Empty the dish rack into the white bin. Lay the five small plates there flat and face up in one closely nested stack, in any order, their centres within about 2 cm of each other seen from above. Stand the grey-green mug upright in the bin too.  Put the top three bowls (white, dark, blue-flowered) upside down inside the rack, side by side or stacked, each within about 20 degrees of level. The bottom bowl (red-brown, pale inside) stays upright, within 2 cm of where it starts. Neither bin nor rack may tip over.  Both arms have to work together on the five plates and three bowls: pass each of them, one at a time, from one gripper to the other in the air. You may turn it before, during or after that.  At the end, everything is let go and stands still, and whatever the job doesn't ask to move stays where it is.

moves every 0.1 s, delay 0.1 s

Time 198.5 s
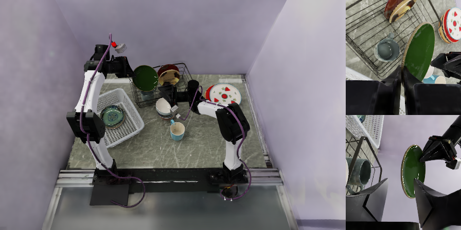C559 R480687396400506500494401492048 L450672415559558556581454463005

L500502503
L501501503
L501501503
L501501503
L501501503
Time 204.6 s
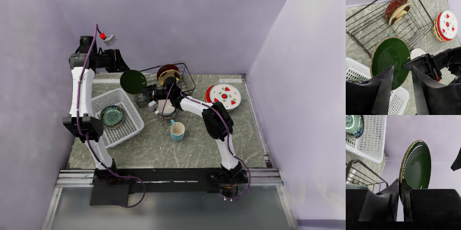C559 R451689397401514502486402513007 L444656410559555559580455460035

R461536486478509488494 L500515503496500501500
R473529490483507491494 L500515503496500501500
R473528488484507491494 L500515503496500501500
R472528486485507490494 L500511503497500501500
R465528483484508490494 L499509503
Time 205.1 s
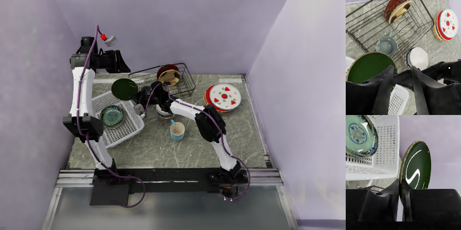C559 R439695392403525507479408532007 L444658410560556557580455461035

R472525485487506491494 L498508503
R472528479487506491494 L498505502
R473530479487507490494 L499502501
R469530479486509489494
R476526484489507491494
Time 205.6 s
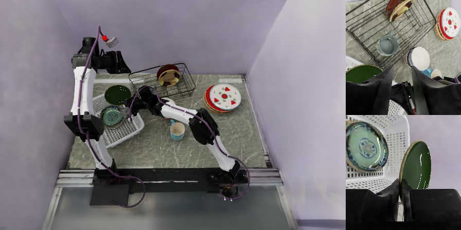C559 R427700384406533510474414544007 L444660411559558556581454462035

R476530480489507491494 L500498499
R478534479489507490494 L500497500
R475535480489508490494 L500498500
R480531482491507492494 L500497500
R485534484492505493494 L500497500
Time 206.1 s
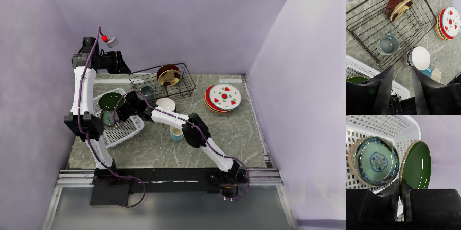C559 R417706376410541512471421554007 L444660411559558556581454462035

R491533489494505494494 L500498500
R492529496496505495494 L500497500
R493526497497504496494 L500497500
R493522496497503497494 L500498500
R493518494498502498494 L500497500
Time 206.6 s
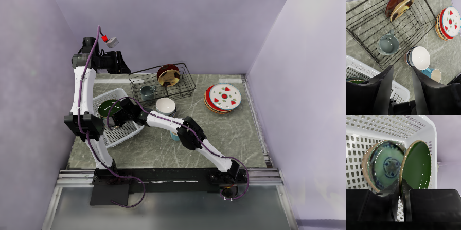C559 R415715374413547513469426559007 L444660411559558556581454462035

R492516493498501498494 L500498500
R492515493 L500498500
R491515493498501498494
R493516494498501498494
R494514495
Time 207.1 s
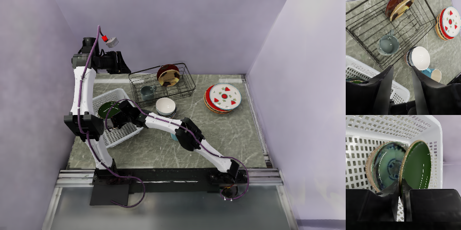C559 R413717373413548513469427560007 L444660411559558556581454462035

R496513495
R497510496
R497509496
R496509496
R496509496
R497509496
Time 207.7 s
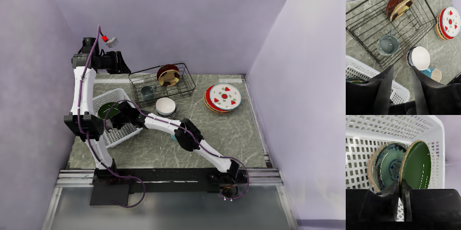C559 R412719372413548514469427561007 L444660411559558556581454462035

R499508497
R500504498
hold
hold
hold
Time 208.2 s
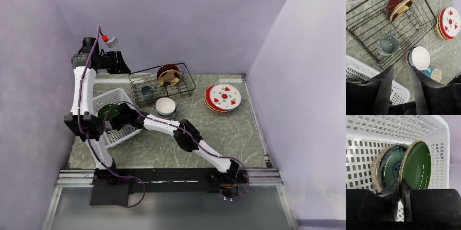C559 R412721371414549513468428562007 L444660411559558556581455462035

R498506503501500499494
R497513505
R495521506502500497494
R496527505502499496494
R498525504503499496494
R500521503504498496494
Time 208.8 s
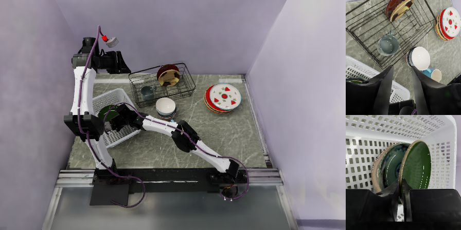C559 R410728373415551513467429562007 L444660411559558556581455462035

R500513502504498497494
R499507502504498498494
R500507502503499498494
R501507501503499498494
R501508501501499497514
